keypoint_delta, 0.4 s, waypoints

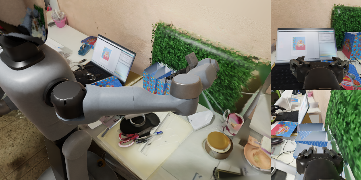R 197 790 874, -46 69 56, 78 0 63, 33. L -239 823 978, 74 27 62, 65 0 -76, 103. Camera 957, 0 72 70, 100 0 0

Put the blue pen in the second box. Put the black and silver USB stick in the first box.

R520459471504502501496502495 L452481569482536490510540474
